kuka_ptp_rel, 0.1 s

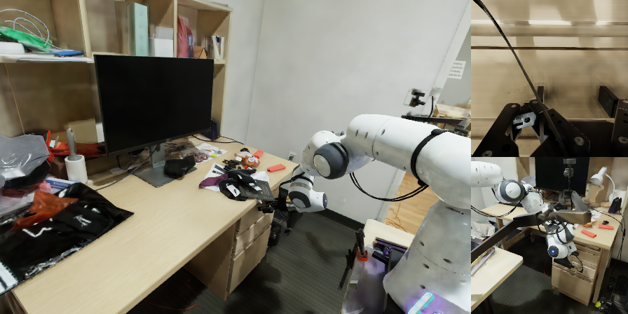R joints -32 95 -17 -60 136 133 -144, 593 -445 -177, 84 -7 -53, 8 100 0, 72. Camera 178 585 590, 47 -78 -42, -83 -55 10

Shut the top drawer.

PTP_REL {A1 -0.04, A2 -0.08, A3 0.12, A4 -0.08, A5 -0.06, A6 0.06, A7 -0.10}
GRIP(71.6)
